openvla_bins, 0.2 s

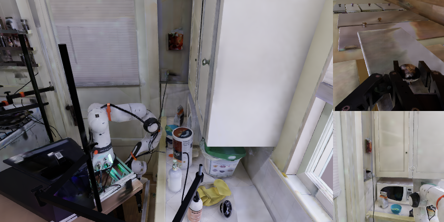R -181 674 1269, 22 70 -68, -1 70 71, 35. Camera 892, 0 -89 -46

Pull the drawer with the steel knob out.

127 128 128 128 128 128 0
